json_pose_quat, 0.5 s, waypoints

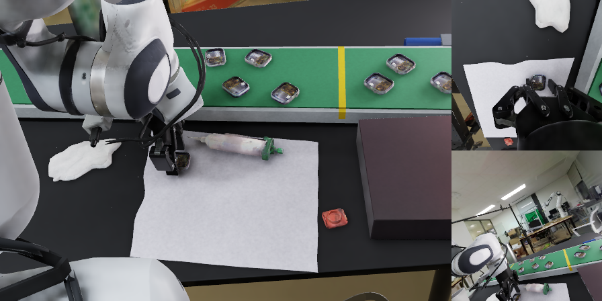R 466 21 17, 0 0 -100, 100 -3 0, 54. Camera -123 -204 748, 63 14 -76, 9 -99 -11
{"arm": {"position": [0.466, 0.021, 0.017], "rotation": [0.001, -0.718, -0.697, -0.001], "gripper": 0.054}}

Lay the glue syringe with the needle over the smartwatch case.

{"arm": {"position": [0.470, 0.010, 0.053], "rotation": [0.000, -0.719, -0.695, -0.001]}}
